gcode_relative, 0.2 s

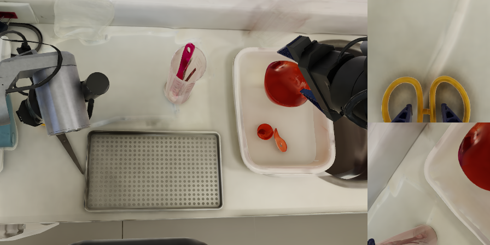R 421 -312 242, 57 10 -82, -61 -61 -50, 91. L 416 163 15, 24 29 -93, 48 -86 -14, 25. Camera 159 -22 837, 27 -14 -95, -3 -99 13

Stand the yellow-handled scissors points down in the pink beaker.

T1 G91 G1 X0.0 Y0.0 Z0.0 A0.0 B0.0 C0.0 S91.7
T2 G91 G1 X0.4 Y-0.5 Z-0.3 A0.0 B-0.2 C0.1 S0.0
